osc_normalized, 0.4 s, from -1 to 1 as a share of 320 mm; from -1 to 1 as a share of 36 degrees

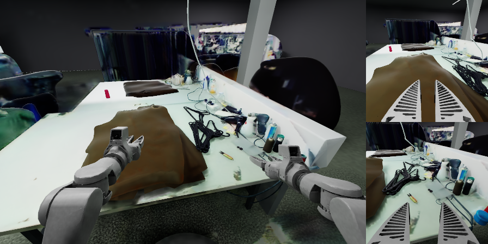R 380 -335 170, 88 0 -47, 0 -100 0, 75. L 425 229 250, 95 0 -31, 0 -100 0, 34. Base. Camera -120 23 649, 87 -1 -50, -1 -100 0

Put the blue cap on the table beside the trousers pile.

[0.000, 0.000, 0.000, 0.000, 0.000, 0.000, -0.27, 0.000, 0.000, 0.000, 0.000, 0.000, 0.000, 0.41, 0.063, 0.003, -0.016]
